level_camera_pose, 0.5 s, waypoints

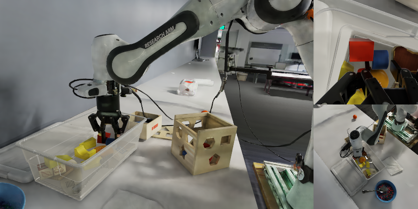R -139 326 618, 5 100 0, 99 -5 -9, 42. Camera 357, 2 29 96, 100 -8 0
R465581405505600500599495491042

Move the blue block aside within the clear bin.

hold
